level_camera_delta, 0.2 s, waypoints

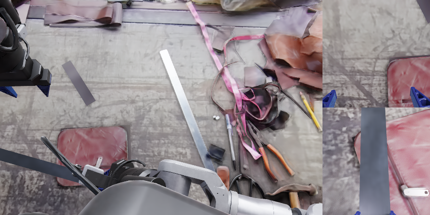R -152 805 101, -65 74 18, 27 1 96, 29. L -317 707 301, 0 100 -4, 100 0 3, 75. Camera 861, 0 94 35, 100 0 0

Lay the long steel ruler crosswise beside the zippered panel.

R482504487501489499471 L500500500500500500501
